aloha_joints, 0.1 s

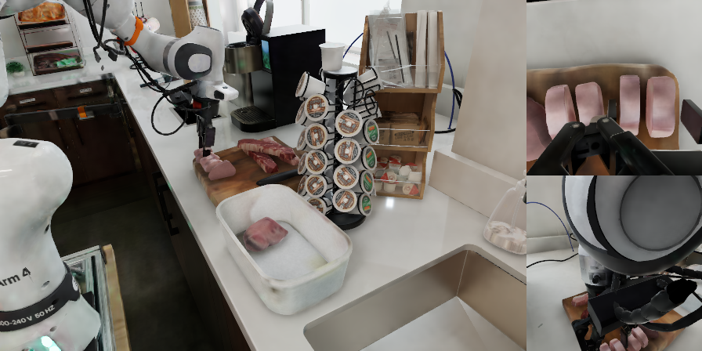R joints 69 26 -30 -110 24 123 30, 418 404 63, -21 1 -98, 9 100 -1, 62. Camera 199 -550 512, 34 80 -50, 90 -43 -8
[1.198, 0.461, -0.521, -1.927, 0.424, 2.143, 0.521, 0.70]

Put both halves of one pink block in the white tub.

[1.189, 0.486, -0.512, -1.926, 0.440, 2.163, 0.508, 0.71]
